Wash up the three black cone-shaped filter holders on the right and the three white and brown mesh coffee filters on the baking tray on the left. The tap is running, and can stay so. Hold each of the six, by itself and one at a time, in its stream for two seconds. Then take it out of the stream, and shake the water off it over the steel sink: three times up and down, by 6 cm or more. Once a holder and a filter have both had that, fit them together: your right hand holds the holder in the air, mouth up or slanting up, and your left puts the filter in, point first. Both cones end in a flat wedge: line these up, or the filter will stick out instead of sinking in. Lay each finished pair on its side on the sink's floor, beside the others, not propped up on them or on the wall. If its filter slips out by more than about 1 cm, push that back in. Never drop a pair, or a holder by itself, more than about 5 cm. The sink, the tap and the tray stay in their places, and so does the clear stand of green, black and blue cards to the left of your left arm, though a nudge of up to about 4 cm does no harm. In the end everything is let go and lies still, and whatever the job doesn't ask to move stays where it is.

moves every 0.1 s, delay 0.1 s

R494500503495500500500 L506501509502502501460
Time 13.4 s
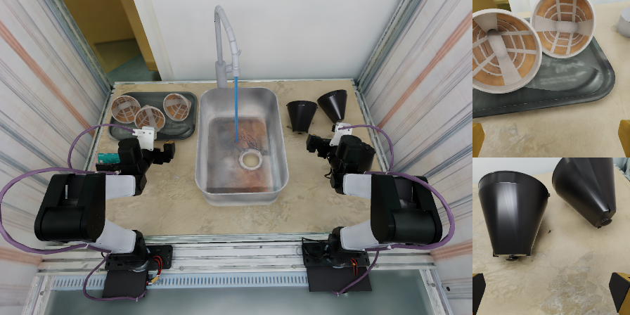C561 R576686376500541591599513494093 L423690373509545589599501489093

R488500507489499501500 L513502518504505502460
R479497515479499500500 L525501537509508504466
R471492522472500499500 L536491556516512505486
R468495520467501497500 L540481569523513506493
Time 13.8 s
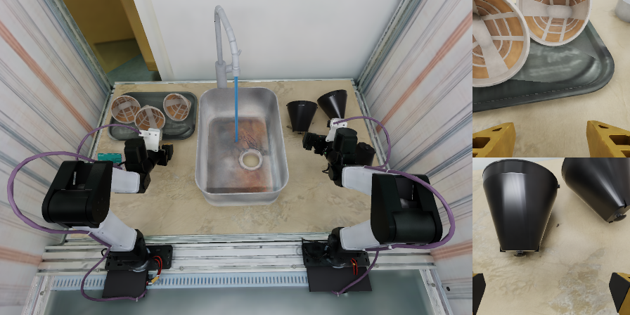C561 R569682382496552586599512497093 L430698379515548586598502482040

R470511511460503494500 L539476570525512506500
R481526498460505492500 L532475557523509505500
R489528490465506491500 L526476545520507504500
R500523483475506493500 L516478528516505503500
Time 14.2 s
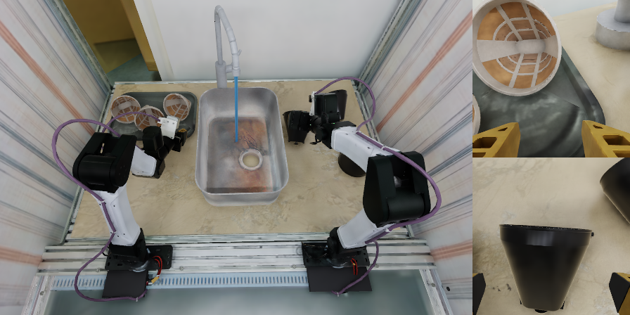C561 R558681390497574567600507496093 L440698397522535591596510473040

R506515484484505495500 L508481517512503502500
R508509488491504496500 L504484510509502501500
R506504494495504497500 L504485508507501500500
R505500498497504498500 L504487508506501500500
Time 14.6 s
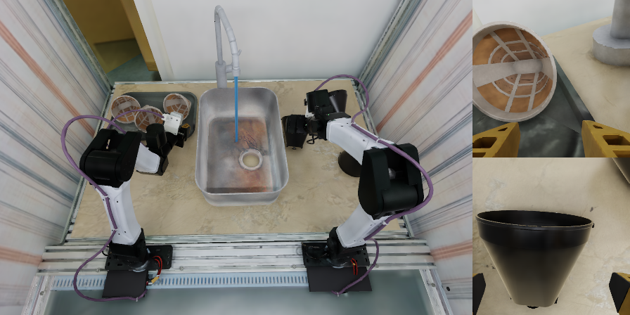C561 R558685386500581558600504494093 L441696399523531592595513472040

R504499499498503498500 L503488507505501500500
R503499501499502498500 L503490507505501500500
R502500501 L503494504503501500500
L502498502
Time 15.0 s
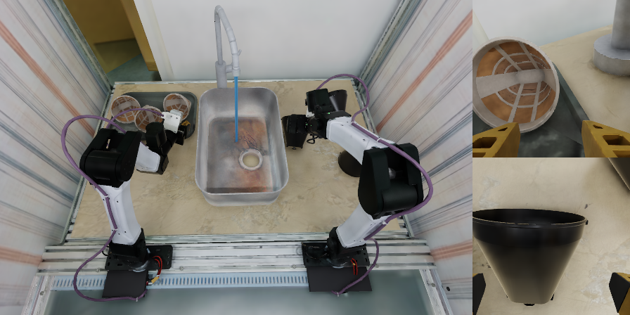C561 R559685386503582557600502492093 L441693401523527593595514472040

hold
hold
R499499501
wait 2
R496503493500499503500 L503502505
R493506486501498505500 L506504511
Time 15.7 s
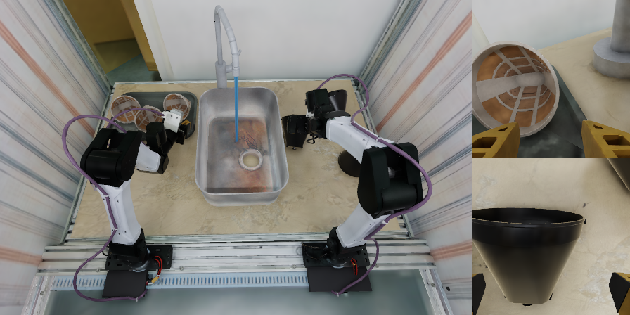C561 R559685386504582557600501491093 L442693402523526594595514472040

R488514472501497509500 L510508522
R482519461502495513500 L513513528
R480519480505495513500 L510516528
R479520506508496512500 L506518524497498500500
